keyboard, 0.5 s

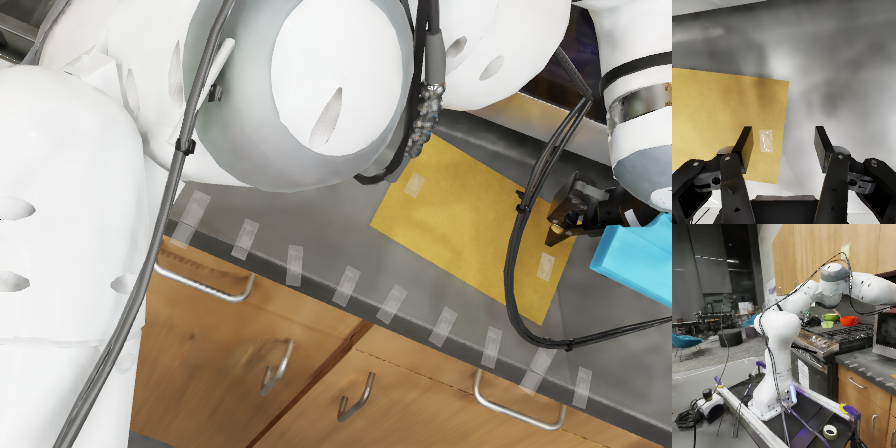R 505 827 421, -4 99 10, 94 7 -34, 60. Camera 1008, 27 86 43, 95 -30 0

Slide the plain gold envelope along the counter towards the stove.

-
